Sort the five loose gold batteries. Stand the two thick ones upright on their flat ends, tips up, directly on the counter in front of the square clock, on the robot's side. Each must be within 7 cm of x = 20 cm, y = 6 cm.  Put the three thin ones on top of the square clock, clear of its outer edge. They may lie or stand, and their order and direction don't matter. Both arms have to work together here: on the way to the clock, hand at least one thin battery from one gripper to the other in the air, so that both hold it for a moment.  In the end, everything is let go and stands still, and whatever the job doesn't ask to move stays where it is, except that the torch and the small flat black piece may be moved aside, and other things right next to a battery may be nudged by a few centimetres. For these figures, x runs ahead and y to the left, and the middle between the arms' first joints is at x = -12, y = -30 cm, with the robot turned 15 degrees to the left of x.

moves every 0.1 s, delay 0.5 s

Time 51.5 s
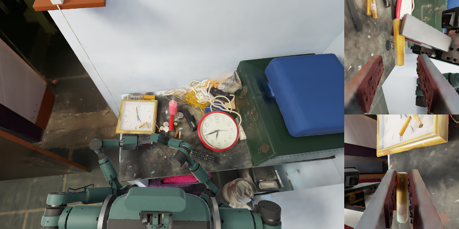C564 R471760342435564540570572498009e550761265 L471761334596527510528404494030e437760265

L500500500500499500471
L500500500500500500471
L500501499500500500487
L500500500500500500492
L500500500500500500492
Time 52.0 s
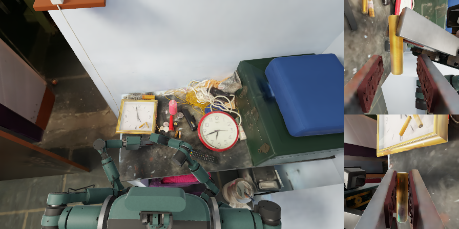C564 R471760342435564540570572498009e550761265 L472761334596527510527404494030e438759264

L500499500500500500492
hold
hold
hold
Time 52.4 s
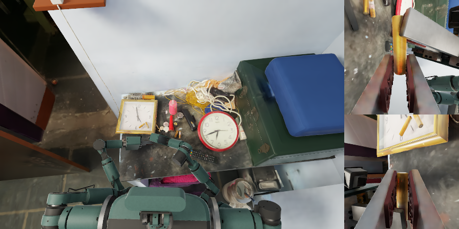C564 R471760342435564540569572498009e550761265 L472762334596527510528404494009e438759264

hold
R500500500500500500518
R500500500500500500518
R500500500500500500509
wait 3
R508492495
R516484490
R520480489
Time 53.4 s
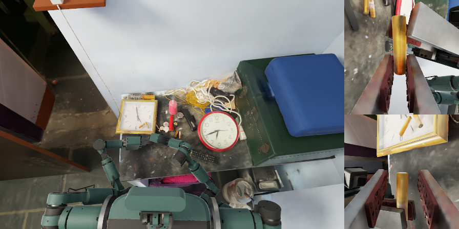C564 R471760342435564540569572498026e550761265 L472762334596527510528404494009e438759264

R522478488
R513487493
R503497499
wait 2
L500504504503502504492e495502505
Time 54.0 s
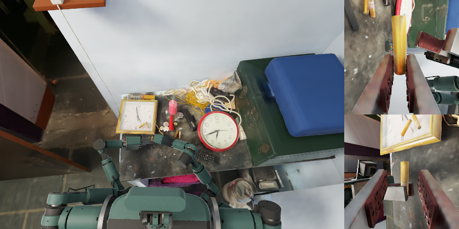C564 R479752337435564540569572498026e551761265 L472762334596527510528404494009e438759264

L496514514509509515492e480505521
L486525527515516529492e460506541
L467532542519519541492e445500556
L441534555520519550492e436488564
L415525564519516554492e433476564
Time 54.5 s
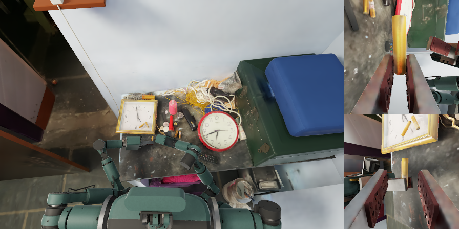C564 R480751337434564540569572498026e551761265 L472762334595529509530405493009e435759268

L400510564516511551492e437468555
L407496552512507541492e450468540
L438491532507503526492e470478523
L476494512502500510492e489491509
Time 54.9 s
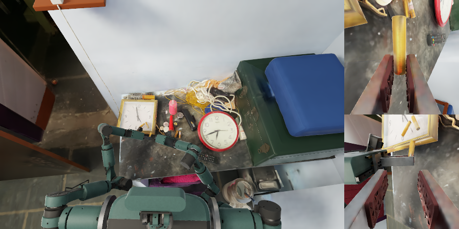C564 R480751337434564540569572498026e551761265 L458776351565576500568442456009e417758286

L496499502
hold
hold
hold
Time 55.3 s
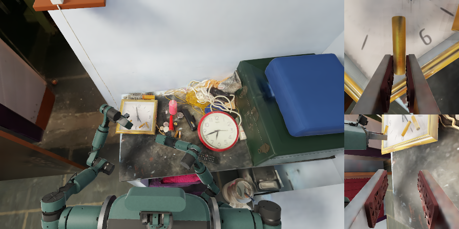C564 R480751337434564540569572498026e551761265 L423777374511598514581499441009e397748304

L501505500e499503498
L500516500e498507494
L500518500e498509493
L500509499e499505496
L500502499
hold
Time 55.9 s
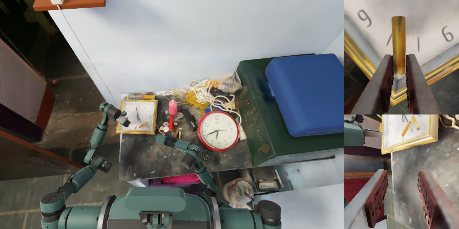C564 R480751337434564540569572498026e551761265 L422777374510599513580500441009e395747305

hold
hold
L500500500500500500519
L500500500500500500518
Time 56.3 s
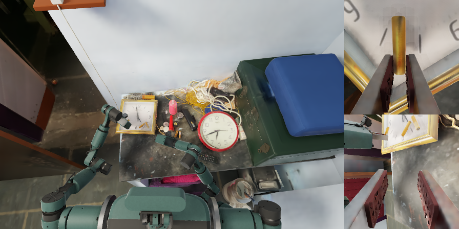C564 R480751337434564540569572498026e551761265 L422783373510599512581499441009e395749304

L500500500500500500509
hold
hold
hold
L499485499
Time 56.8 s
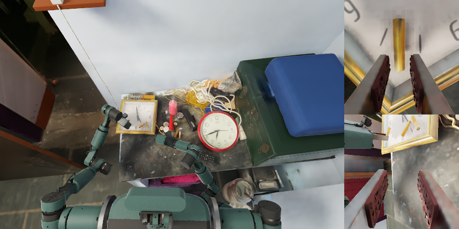C564 R480751337434564540569572498026e551761265 L422783373510599512581499441027e395749304

L498470498
L499468499501500500510
L499471499501500500510
L499484499
L500496500
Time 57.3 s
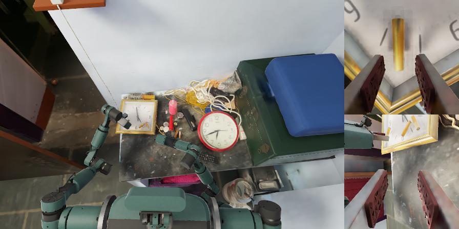C564 R480751337434564540569572498026e551761265 L422780374509599513580500440027e395748305

hold
hold
R499504500499499498500e500499503
R497513501498499494500e500496509
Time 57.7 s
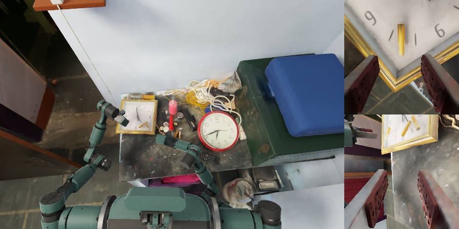C564 R480751337434564540569572498026e551761266 L421768374510598515580501440037e396744308

R497524504496499488500e499492517
R500533507494500482500e498486524
R507537511493502478500e498482529
R517537516493503476500e498479531
R527533519494506474500e498477530
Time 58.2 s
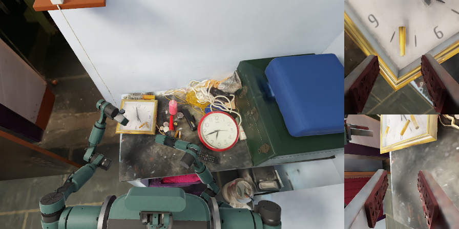C564 R479754337437567539572569497026e551759268 L421768374510598515580501440037e396743308

R535527521495508474500e498475528
R539518522496509477500e499476525
R538510520497510481500e499479520
R531504515498508485500e499483515
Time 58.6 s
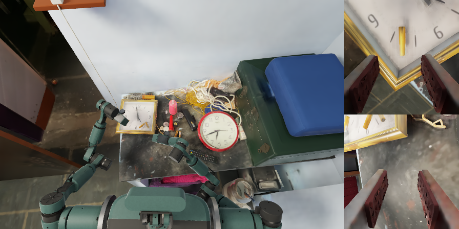C564 R483770342463587531590543489026e551753278 L421768374510598515580501440037e396743308

R519501509499505491500e499490509
R507500503500502497500e500497503
hold
hold
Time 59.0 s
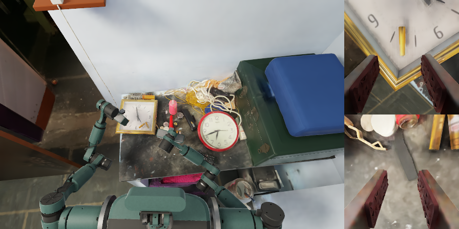C564 R499779350499597526596508473026e550744289 L421768374510598515580501440037e396743308

hold
hold
R501508501e501503498
R503522502500502500500e504508495
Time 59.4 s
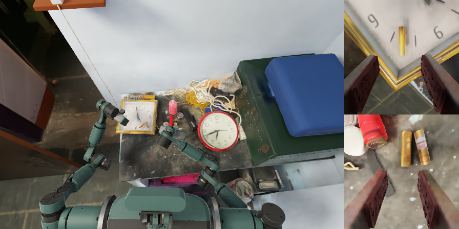C564 R504780352508597525595500469026e550741291 L421768374510598515580501440037e396743308

R503524501e504509495
R502512500e502505497
R501502500
hold
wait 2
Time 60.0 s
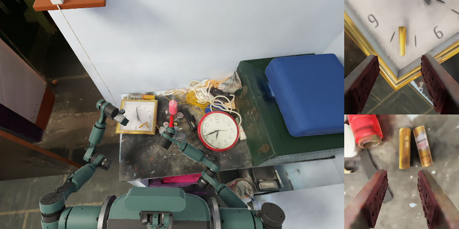C564 R505786352509597525594500467026e551742291 L421768374510598515580501440037e396743308

R500506502
R501512504
R501510503
R501510503
R501512503
R501509502
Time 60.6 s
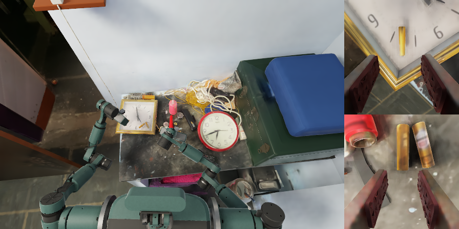C564 R505788353508597525594500467026e552743290 L421768374510598515580501440037e396743308

R500505501
R500503500
R500502500500500500473
R500501500500500500473e496501496
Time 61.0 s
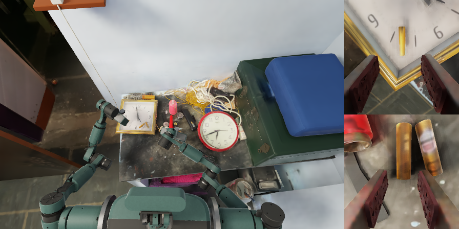C564 R506793354508597525594500467026e552744289 L421768374510598515580501440037e396743308

R500500500500500500487e496501497
R500500500500500500488
R500500500500500500488
R495486498
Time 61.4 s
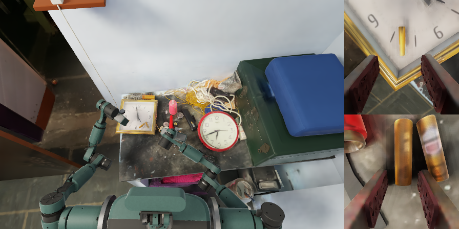C564 R506794355508597525594500467013e552745289 L421768374510598515580501440037e396743308

R490472497
R489474490503493501490
R491481482506485501490
R493486479507484500490
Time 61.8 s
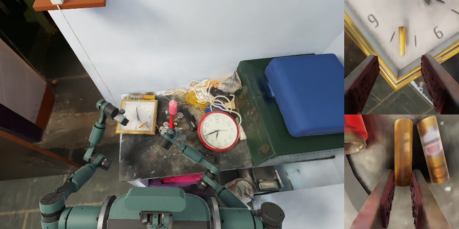C564 R506794355509596525594500467013e551745289 L421768374510598515580501440037e396743308

R493486479507484501490
R496492488504491501490
R500499498
hold
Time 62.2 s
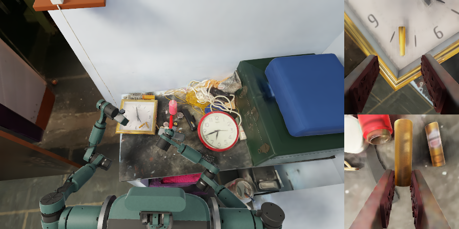C564 R501784350504595530598502478012e551745288 L421768374510598515580501440037e396743308

hold
hold
R483487499505490501490e499497502
R446462488515468503490e498492507
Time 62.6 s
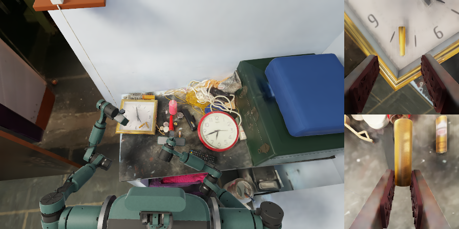C564 R499780345500593536600503493012e553749285 L421768374510598515580501440037e396743308

R422449469521453502490e497488510
R440463466516462500490e497490509
R477486484507484500490e500496504
R497497498
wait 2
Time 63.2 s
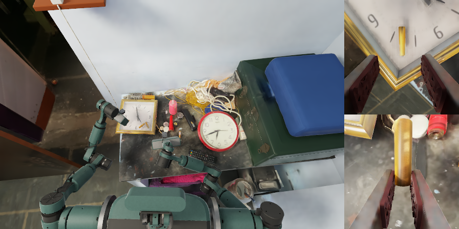C564 R479767339480585549594502535012e553748286 L421768374510598515580501440037e396743308

hold
L506501497498499496500e502501499
L522504487494497487500e509505495
L540505475488495476500e516510490
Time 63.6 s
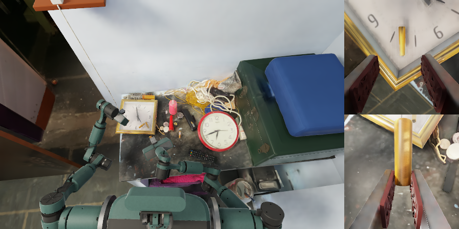C564 R473764335472582551588500548012e553746288 L421768374510598515580501440037e396743308

L554501465483494468500e523513486
L560492460481493464500e527515482
L558482460480493462500e529514480
L549475463480494463500e529512479
L537472469482496468500e527509481
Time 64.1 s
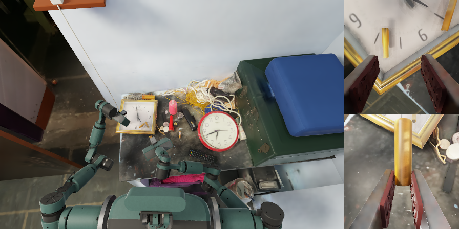C564 R473763335472582551588500548012e553746288 L431770368529596505581479445037e400746305

L525476477486497475500e521506485
L513485487492498485500e513504490
L504495495497499495500e505501496
hold
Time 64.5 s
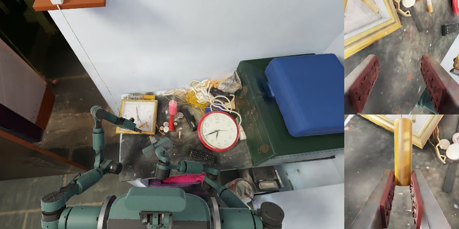C564 R473763335472582551588500548012e553746288 L454763350575564485558424469037e410751298

hold
hold
hold
L511505498e506502495
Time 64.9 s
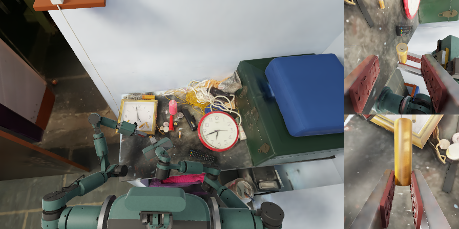C564 R473763335472582551588500548012e553746288 L461756343589541480538409483037e417753293

L531515493e517506485
L534516491e519506483
L517508494e509503491
L503502499
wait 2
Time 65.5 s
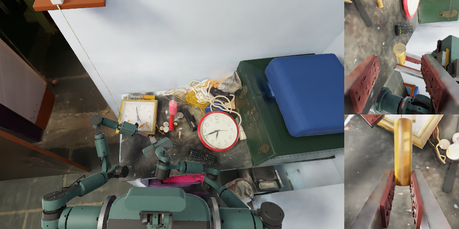C564 R473763335472582551588500548012e553746288 L467759342589542479539409483037e419754291

hold
hold
L500500500500500500463
L500500500500500500463
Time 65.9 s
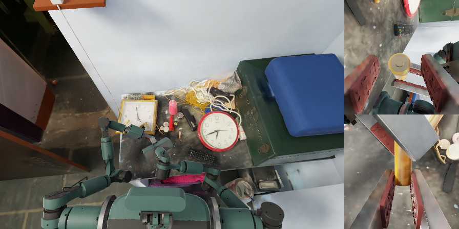C564 R473763335472582551588500548012e553746288 L471761340589541479539409484037e423755287

L500500500500500500479
L500500499500500500488
L500500500500500500488
L500500500500500500488
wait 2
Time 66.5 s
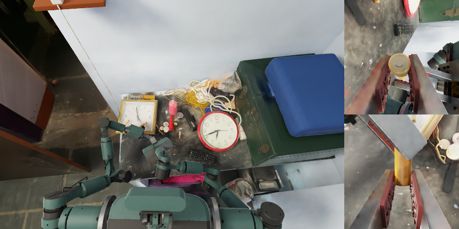C564 R473763335472582551588500548012e553746288 L471761340589541479539409484013e423755287

hold
hold
R500500500500500500518
R500500500500500500518
R500500500500500500510
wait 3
R503490493
R507480487
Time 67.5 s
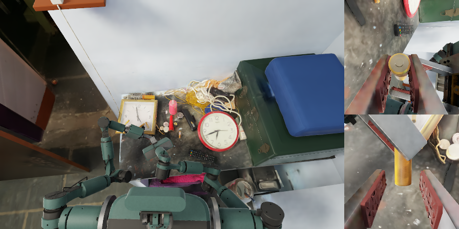C564 R473763335472582551588500548030e553746288 L471761340589541479539409484013e423755287

R509475485500500500495
R509472484500500500495
R504484491e491499495
R500496498e495503494
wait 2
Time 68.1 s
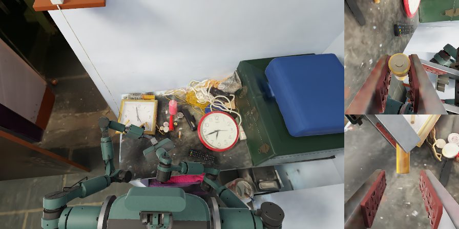C564 R475756330473582551588499548027e551745288 L471761340589541479539409484013e423755287

hold
L496503503502500501490e496502500
L486510509507498502490e485508498
L472519515514495504490e472516494
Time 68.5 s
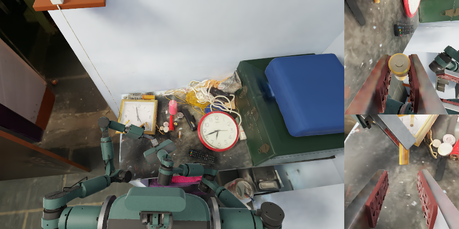C564 R476752328472581551588500548025e549744287 L471761340589541479539409484013e422756287

L460526519519495508490e459521489
L451529519524497511490e447522486
L445528515528499513490e439521480
L445526508529503514490e433517475
L450523501529507515490e430510473
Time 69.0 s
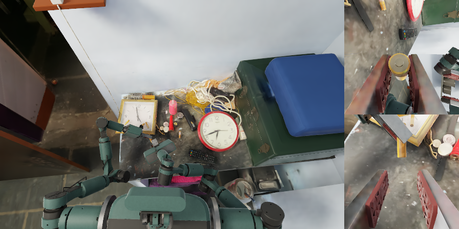C564 R476752328472581551588500548025e549744287 L465765344588546488542413474013e415759286

L457519494528511516490e431503472
L466515486525515516490e434496472
L476511480522516514490e440490474
L483509477518516511490e448487476
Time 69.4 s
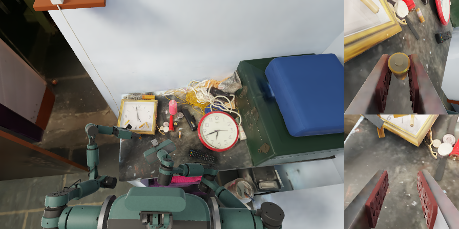C564 R476752328472581551588500548025e549744287 L443776352579561511555440442013e391766279

L490508477514515508490e458485481
L494505481510511506490e470487486
L497503488505507503490e483492492
L499502495501503501490e494497498
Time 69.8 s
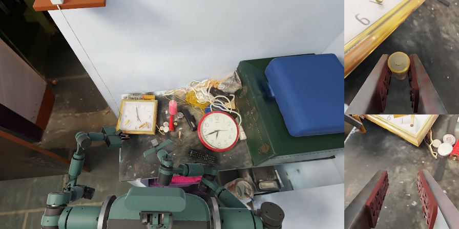C564 R476752328472581551588500548025e549744287 L428781348568569523548482414013e364766269

hold
hold
hold
hold
